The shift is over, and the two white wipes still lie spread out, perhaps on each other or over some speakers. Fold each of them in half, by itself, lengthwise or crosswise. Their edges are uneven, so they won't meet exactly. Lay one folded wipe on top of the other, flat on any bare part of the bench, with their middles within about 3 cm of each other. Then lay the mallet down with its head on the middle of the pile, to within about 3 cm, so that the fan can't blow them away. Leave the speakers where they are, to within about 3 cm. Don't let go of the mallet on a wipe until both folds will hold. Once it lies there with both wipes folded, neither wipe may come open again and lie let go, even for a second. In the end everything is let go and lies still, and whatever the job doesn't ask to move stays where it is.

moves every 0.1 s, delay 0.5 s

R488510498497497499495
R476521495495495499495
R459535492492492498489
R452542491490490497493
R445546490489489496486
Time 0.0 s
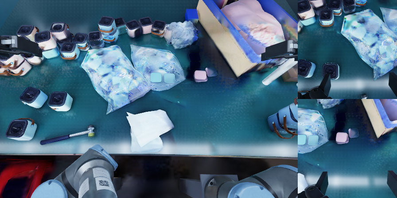C564 R589585322499588548600501501088 L412584324501587549600499499087

R446546490489489497492
R446546489489489497485
R446547489489488497493
R445547489489488497486
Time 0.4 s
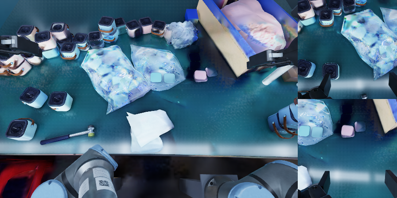C564 R580593320497591542600499508079 L412584324501587549600499499087

R445547490489489497492
R445546490488489497485
R445546490489489497492
R448548490488488497484
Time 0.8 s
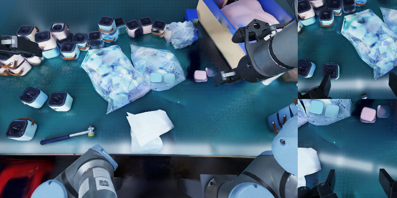C564 R560610316496596528597497523064 L412584324501587549600499499087

R450551490488488496492
R457553491491491497491
R461554492495495499500
R471556494
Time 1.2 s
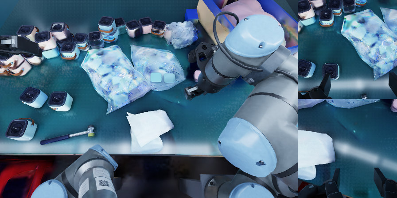C564 R540627312497599514593498537050 L412584324501587549600499499087

R476558496
R484549497
R488539498
R494520499
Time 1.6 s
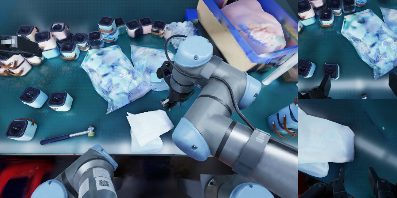C564 R523646309500600501587500549037 L412584324501587549600499499087

R497509499
R499500500
hold
hold
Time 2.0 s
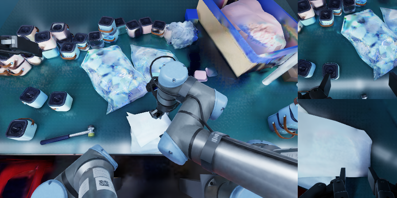C564 R515665307500600500587500549037 L412584324501587549600499499087

hold
R507508504
R514517509500502500500
R522528513
R524531514500504500500
R518531510
R511527506
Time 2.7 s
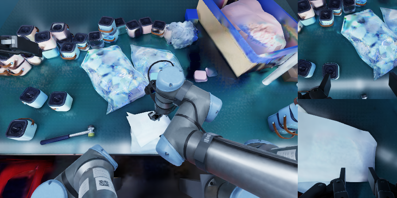C564 R514668307500600500587500549037 L412584324501587549600499499087

R503520502
R502515501
R500508500500500499463
R501504500500500499463
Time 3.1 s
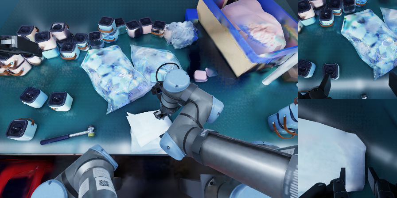C564 R521678311500600500588500547037 L412584324501587549600499499087

R500500500500500500465
R500500500500500500482
R499500500500500500491
R500500500500500500491
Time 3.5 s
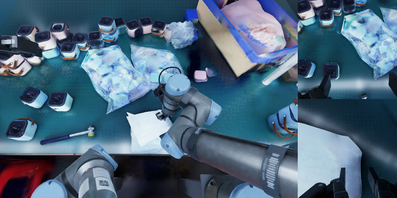C564 R523685312500600500589500546036 L412584324501587549600499499087

R499500500500500501491
hold
hold
hold
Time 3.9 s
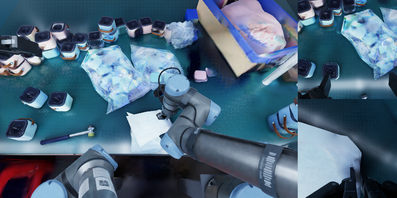C564 R523685312500600500589500546009 L412584324501587549600499499087

hold
hold
hold
hold
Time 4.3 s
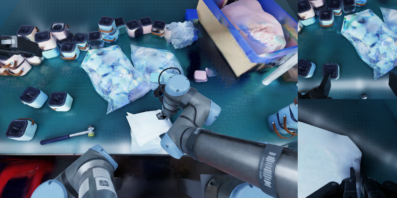C564 R522685312500600500589500546009 L412584324501587549600499499087

hold
R503486501 L513511493498508502495
R505473502 L526522486496517505495
R507455504 L544537477493528507489
R508449504 L551543473492533509493
R513445504 L557547470492536509486
R518447504 L556547470492536510492
R527450504 L556547470492535509485
R534453504 L555547470491535510493
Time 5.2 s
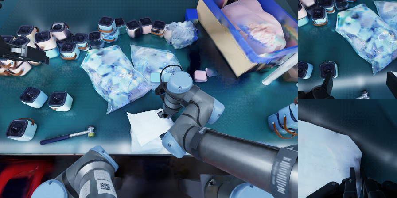C564 R524679313500600499589500546009 L418589321504589546599503486082

R541459504 L555547470492536510487
R544462504 L555547470492536510493
R547465504 L555548470492536509486
R547464503 L555547470491535509493
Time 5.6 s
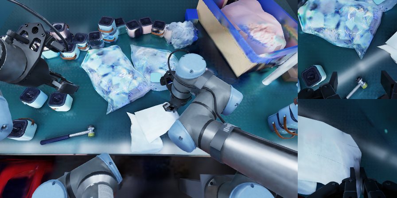C564 R529661314500600499589500546009 L438605311511594533582510444068

R547465503 L553549471491537510485
R546465503 L552550471491538511492
R540471503 L546554474493529508490
R533475503 L541556478495519505500
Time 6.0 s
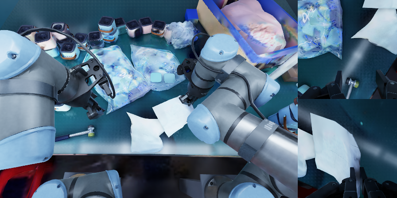C564 R544646315500600499589500546009 L458622300510598518548510413054

R518486502 L531560483498507502500
R507493501 L526563486499503501500
L517554490
L513543492
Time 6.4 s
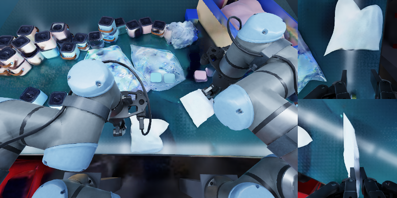C564 R561634316500600499589500546009 L478640290503600503504503400039

L507522495
L503510497
hold
hold
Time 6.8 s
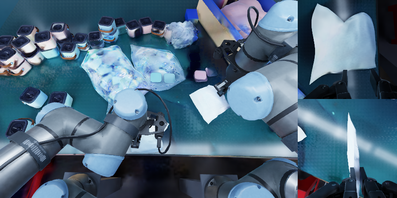C564 R568629317500600499589500546009 L489661284500600500492500400037

hold
hold
hold
hold
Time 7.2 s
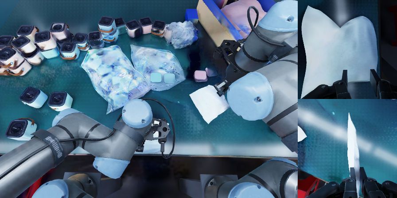C564 R568629317500600499589500546009 L492669283500600500493500400037

hold
hold
hold
hold
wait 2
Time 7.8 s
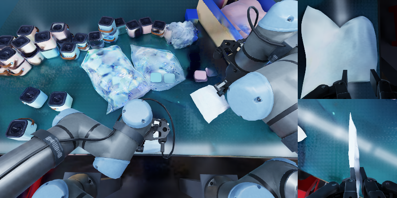C564 R568629317500600499589500546009 L492669282500600500492500400037

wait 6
L498509491
L496517483
L495527473
L494530471
L496531478
L497528488
L500521497
L500515498
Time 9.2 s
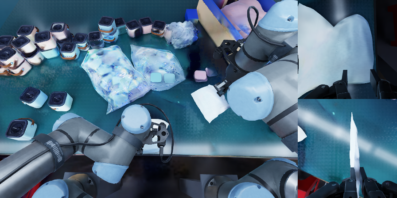C564 R568629317500600500589500546009 L490673279500600500493500400037

L501507500500501500463
L500503499500501500463
L500501500500501500465
L500500500500500500480
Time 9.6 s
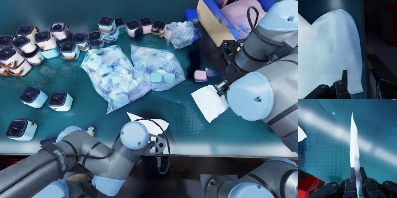C564 R568629317500600500589500546009 L489684272500600500492500400037

L501500500500500500492
L501500500500500500492
L501500500500500500492
hold
